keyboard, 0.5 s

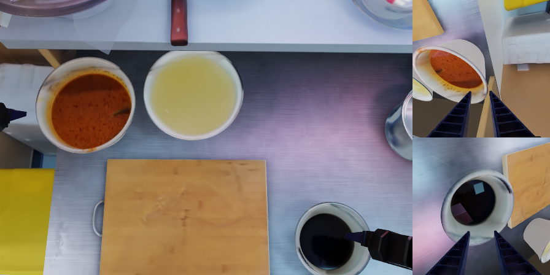R 301 837 15, -43 89 12, -87 -45 20, 40. L -392 793 266, 32 92 25, -93 26 26, 32. Camera 973, 0 97 26, 100 0 0

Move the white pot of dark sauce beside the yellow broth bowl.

R> d32 f7 s16 k1
